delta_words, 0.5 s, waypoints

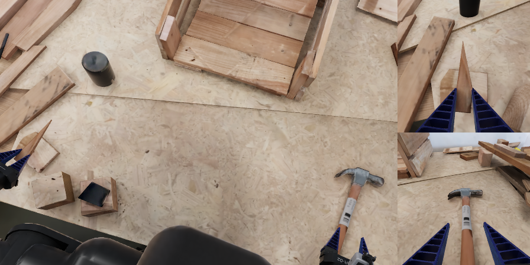R 387 1028 -9, 36 40 84, 92 0 -40, 61. L -483 1055 209, 42 63 66, 84 1 -54, 27. Camera 1120, 0 97 25, 100 0 0

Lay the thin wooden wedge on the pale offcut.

R tipaway 0 open 1 L left 7 down 1 near 4 tipnear 1 close 27
